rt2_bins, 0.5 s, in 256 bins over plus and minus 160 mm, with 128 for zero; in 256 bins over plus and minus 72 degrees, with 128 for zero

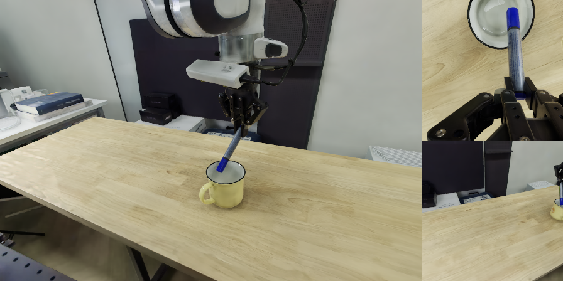R 536 -234 166, 6 0 -100, 46 89 3, 19. Camera 81 -334 393, 81 33 -48, 34 -94 -6

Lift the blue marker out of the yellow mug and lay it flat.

0 136 207 84 148 157 71 255
